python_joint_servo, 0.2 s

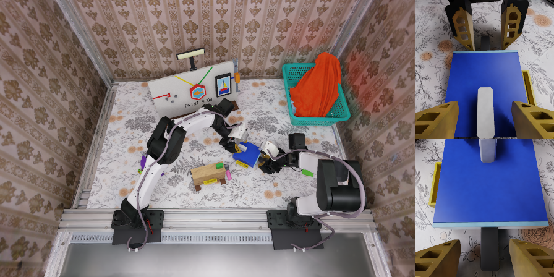R joints -4 82 25 -12 -38 -55, 246 -213 20, 31 60 -74, 88 -48 -3, 45. L joints -43 138 108 -45 51 72, 302 -120 56, -38 -70 -61, -87 49 -1, 48. Camera -165 4 949, 49 2 -87, 0 -100 -3
right.servo_j([-0.065, 1.434, 0.443, -0.206, -0.656, -0.966])
right.gripper.move(0.045)
left.servo_j([-0.747, 2.414, 1.892, -0.785, 0.891, 1.258])
left.gripper.move(0.048)

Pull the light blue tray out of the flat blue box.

right.servo_j([-0.064, 1.435, 0.443, -0.192, -0.642, -0.963])
right.gripper.move(0.046)
left.servo_j([-0.748, 2.433, 1.894, -0.784, 0.878, 1.259])
